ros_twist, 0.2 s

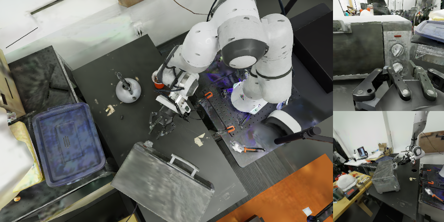R 499 -52 130, 86 45 -25, 45 -89 -4, 41. Camera 537 122 1187, -13 -23 -97, -87 50 0

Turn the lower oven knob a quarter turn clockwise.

twist: {linear: {x: -0.007, y: -0.003, z: -0.034}, angular: {x: -0.64, y: -0.33, z: 0.09}}
gripper: {position: 0.046}
